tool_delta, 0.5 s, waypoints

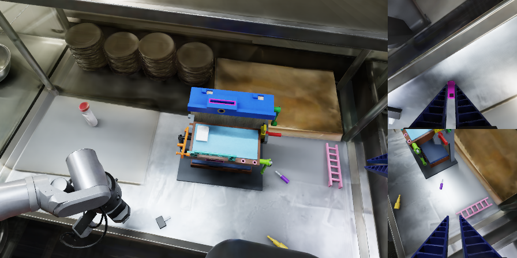R 448 635 272, -50 79 36, 58 0 81, 20. L -229 839 205, -3 100 -3, -75 -1 66, 14. Camera 851, 0 86 51, 100 0 0

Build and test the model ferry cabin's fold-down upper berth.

R500500500500500500501 L447457416560484478486
